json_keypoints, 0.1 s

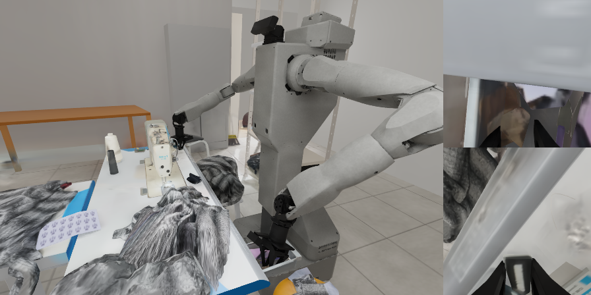R 473 -484 13, 0 0 -100, 82 58 -1, 22. L 361 500 -74, 40 25 -88, 11 -97 -22, 28. Camera 684 955 537, -32 -88 -34, -94 34 0
{"right": {"points": [473.5, -483.7, 132.7, 456.0, -496.4, 12.9, 490.1, -472.1, 12.6]}, "left": {"points": [312.6, 470.3, 32.3, 363.5, 476.6, -78.8, 358.1, 523.0, -68.3]}}

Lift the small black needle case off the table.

{"right": {"points": [467.9, -473.9, 141.0, 459.1, -480.0, 21.1, 475.4, -468.5, 21.0]}, "left": {"points": [303.2, 468.5, 51.5, 352.9, 488.1, -56.4, 350.9, 507.5, -51.9]}}
